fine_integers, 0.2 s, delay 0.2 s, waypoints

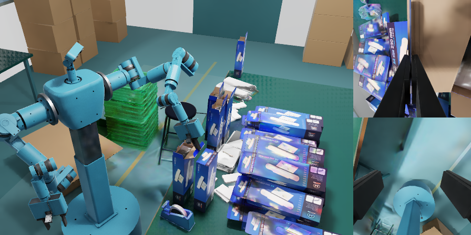R 381 -410 238, 23 0 -97, -63 -76 -15, 72. L 624 297 411, 49 12 -86, -83 -23 -50, 1. Base. Head 41 39. Camera 1402 -683 1454, -57 60 -56, 72 69 0
38080,-41005,23764,-28525,10535,-3330,7200,62406,29654,41120,-21376,16378,-4494,132,0,0,0,7221,6822

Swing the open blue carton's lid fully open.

38082,-40964,23742,-28546,10512,-3318,7200,62565,29741,40930,-21061,16181,-4811,0,0,0,-1,7211,6828
